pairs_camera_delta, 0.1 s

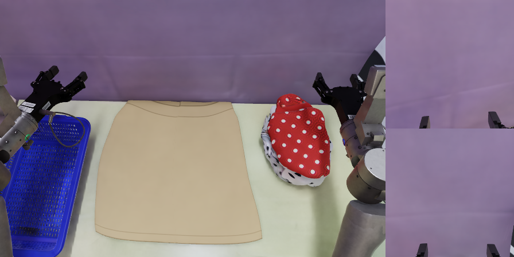R 326 -112 688, 4 -76 65, 100 4 -1, 70. L -277 -120 672, 35 -72 60, 93 22 -28, 70. Camera 831, 0 -42 -91

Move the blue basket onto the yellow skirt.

L: position x=-8 y=+7 z=+6 rotation rx=-4.1 ry=+1.0 rz=-2.7
